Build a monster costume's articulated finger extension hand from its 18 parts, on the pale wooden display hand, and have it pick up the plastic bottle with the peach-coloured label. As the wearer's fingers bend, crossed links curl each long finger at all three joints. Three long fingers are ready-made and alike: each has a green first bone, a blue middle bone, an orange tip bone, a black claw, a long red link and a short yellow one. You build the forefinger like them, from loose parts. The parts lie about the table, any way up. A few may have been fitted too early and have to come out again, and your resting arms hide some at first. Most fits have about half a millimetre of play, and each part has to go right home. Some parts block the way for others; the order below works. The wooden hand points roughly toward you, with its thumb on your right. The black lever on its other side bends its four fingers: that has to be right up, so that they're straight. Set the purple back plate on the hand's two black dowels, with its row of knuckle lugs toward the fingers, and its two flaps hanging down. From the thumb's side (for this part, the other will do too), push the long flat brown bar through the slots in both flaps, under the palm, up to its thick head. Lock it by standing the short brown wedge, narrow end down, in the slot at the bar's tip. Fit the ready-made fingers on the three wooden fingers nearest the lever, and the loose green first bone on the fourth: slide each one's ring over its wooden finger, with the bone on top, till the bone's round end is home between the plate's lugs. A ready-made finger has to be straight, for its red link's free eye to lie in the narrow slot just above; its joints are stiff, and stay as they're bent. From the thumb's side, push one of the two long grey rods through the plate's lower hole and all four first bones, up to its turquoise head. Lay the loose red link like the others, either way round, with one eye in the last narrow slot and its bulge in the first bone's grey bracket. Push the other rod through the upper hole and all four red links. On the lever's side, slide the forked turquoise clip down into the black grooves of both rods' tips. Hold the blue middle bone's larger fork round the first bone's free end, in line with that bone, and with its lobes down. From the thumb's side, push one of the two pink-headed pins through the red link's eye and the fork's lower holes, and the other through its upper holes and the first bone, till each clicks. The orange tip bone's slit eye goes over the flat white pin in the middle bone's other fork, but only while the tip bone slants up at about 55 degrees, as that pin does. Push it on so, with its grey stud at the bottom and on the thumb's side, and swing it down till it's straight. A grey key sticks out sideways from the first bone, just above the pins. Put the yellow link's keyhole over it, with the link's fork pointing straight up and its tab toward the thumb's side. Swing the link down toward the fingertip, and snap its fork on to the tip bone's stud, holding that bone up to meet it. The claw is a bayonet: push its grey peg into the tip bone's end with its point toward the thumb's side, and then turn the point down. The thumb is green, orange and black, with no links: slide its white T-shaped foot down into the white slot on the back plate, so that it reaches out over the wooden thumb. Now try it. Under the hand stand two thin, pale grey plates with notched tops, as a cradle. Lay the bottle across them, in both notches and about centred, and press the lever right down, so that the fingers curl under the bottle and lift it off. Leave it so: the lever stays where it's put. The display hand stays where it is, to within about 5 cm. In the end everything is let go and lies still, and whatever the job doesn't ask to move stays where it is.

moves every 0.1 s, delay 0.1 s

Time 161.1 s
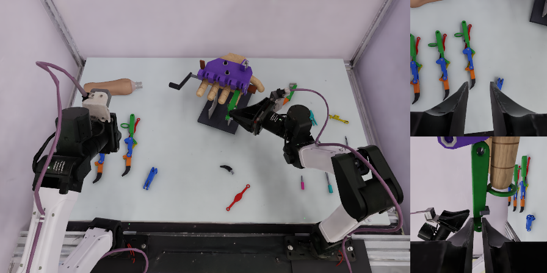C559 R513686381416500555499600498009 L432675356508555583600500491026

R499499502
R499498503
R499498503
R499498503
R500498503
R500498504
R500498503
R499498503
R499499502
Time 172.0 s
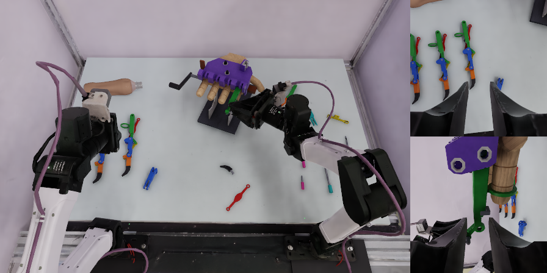C559 R514685386420510559509600496028 L432675356508555583600500491026

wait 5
R510499496 L500509509
R520498493 L500519518501499500500
R528497488 L499536530502497501500
R531496479500499499500 L498549537502496501500
R528496480505502490500 L497556540504495501500
R527496486509506481500 L496556540507494501500
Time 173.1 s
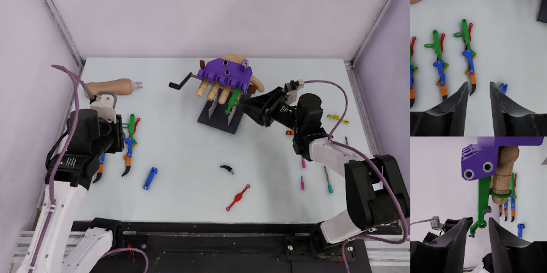C559 R523682387423508563509600498028 L432687362506557582600501493026

R530497492511510471500 L494556533510493501506
R536499496512514464500 L493552528513492501506
R544498495512515458500 L492548520513492500505
R549500490511515455500 L492546514513493500500
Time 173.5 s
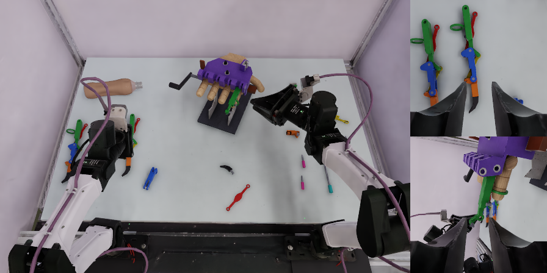C559 R531677384432516572532594509028 L430711368500558582600503498032

R555506480507514452500 L493535507513494500500
R558511473504513451500 L492527504513494500500
R561514463500511449500 L493517502512494499500
R562514456498509448500 L494513500511495499500
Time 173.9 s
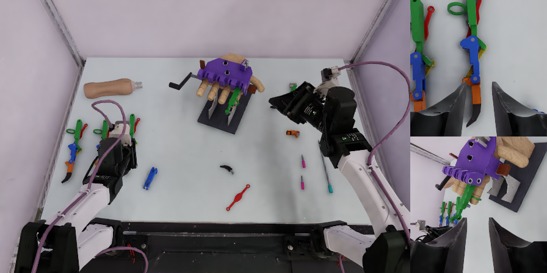C559 R545671380453530583569571514028 L428727367495554584600505503032

R560514451495507450500 L495505501508496499500
R558514448493505453500 L497499502507497499500
R550516451491503460500 L498495504505498499500
R544516455490502465500 L498497502504498499500
